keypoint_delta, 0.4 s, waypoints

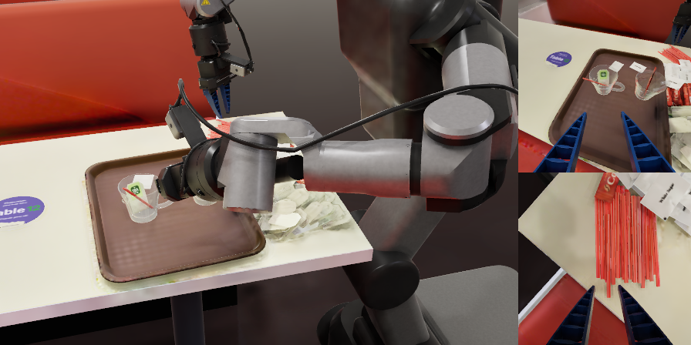R -93 704 1409, 19 97 -16, -51 -4 -86, 33. L -141 570 868, -49 53 69, 81 -1 58, 47. Camera 739, 0 53 85, 100 0 0

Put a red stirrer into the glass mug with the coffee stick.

R478498503517495506510498494 L500500500504500503496500497
